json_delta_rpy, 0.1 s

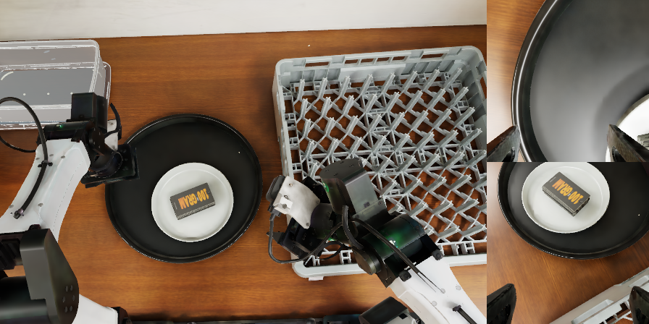R 201 -69 192, 30 60 -74, 89 -45 0, 78. L 332 267 89, 14 1 -99, 16 -99 1, 60. Camera 23 -7 900, 37 1 -93, -3 -100 -2

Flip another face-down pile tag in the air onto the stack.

{"left": {"position": {"x": -2.5, "y": 20.4, "z": -1.0}, "rotation": {"roll": -0.9, "pitch": 0.1, "yaw": 9.3}, "grip": 0.64}}
